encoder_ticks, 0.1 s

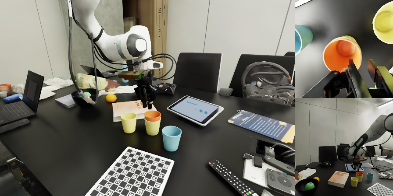R joints 14 48 -12 -87 1 132 14, 697 19 130, -3 -15 -99, 16 98 -15, 30. Camera 157 -366 427, 76 54 -36, 58 -82 -1
2207,2590,1906,1056,2064,3548,2202,30

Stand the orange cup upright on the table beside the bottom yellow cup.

2204,2601,1907,1070,2065,3547,2201,30
